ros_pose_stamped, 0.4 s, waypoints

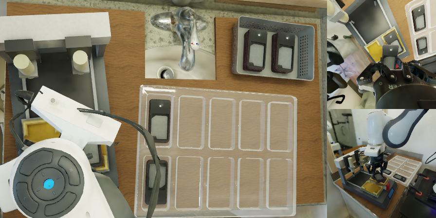R 380 268 166, 0 1 -100, -38 -93 -1, 54. Camera 435 236 868, 8 -23 -97, 6 -97 23
pose: {position: {x: 0.3797, y: 0.2683, z: 0.1662}, orientation: {x: -0.981, y: 0.192, z: 0.003, w: 0.003}}
gripper: {position: 0.0542}

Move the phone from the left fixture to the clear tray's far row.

pose: {position: {x: 0.3805, y: 0.2697, z: 0.1700}, orientation: {x: -0.979, y: 0.202, z: 0.002, w: 0.001}}
gripper: {position: 0.0140}
